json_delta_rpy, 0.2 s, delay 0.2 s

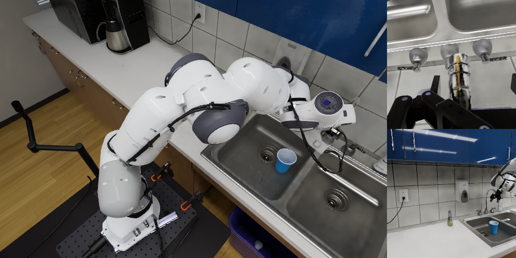R 704 -342 396, 57 -6 -82, 13 99 2, 87. Camera -82 -357 1137, 45 42 -79, 68 -73 0

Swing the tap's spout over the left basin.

{"arm": {"position": {"x": 23.7, "y": 26.4, "z": 0.9}, "rotation": {"roll": -0.2, "pitch": -0.2, "yaw": -8.2}}}
